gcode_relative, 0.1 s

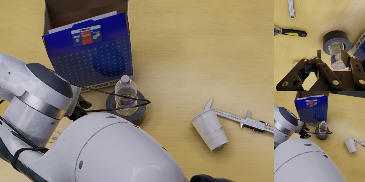R 494 289 176, 20 -42 -89, 90 44 -1, 49. Camera 90 139 1001, 50 3 -86, 6 -100 0

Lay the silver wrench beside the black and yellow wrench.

G91 G1 X-22.6 Y-0.7 Z-13.1 A5.2 B2.1 C-1.5 S40.1
